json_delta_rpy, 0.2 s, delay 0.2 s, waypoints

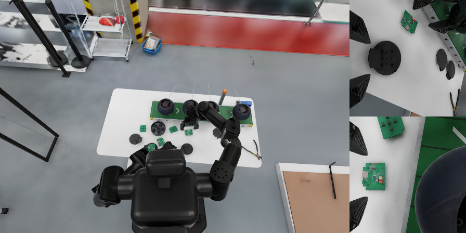R 476 -162 48, 0 0 -100, 8 -100 0, 73. L 308 -77 52, 34 -67 -65, -89 -46 1, 56. Camera -147 -27 1395, 48 -2 -88, -2 -100 1

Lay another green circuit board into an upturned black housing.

{"right": {"position": {"x": -0.1, "y": -0.9, "z": -22.3}, "rotation": {"roll": -0.2, "pitch": 0.0, "yaw": 0.2}, "grip": 0.78}, "left": {"position": {"x": 8.2, "y": -12.9, "z": -22.1}, "rotation": {"roll": 0.0, "pitch": 0.0, "yaw": -0.7}}}
